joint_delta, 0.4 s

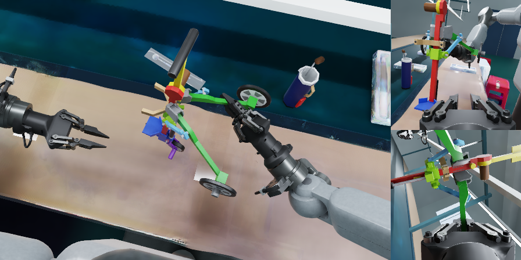R joints 25 28 -107 115 -11 10 56, 438 -22 350, 52 81 25, 17 -39 91, 10. L joints 43 9 18 -105 -75 -19 71, 282 229 303, 2 -97 -24, -98 -6 19, 25. Camera 136 -28 1060, 28 7 -96, 24 -97 0

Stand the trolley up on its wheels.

R394518517525568568645490 L452301440518483669484499
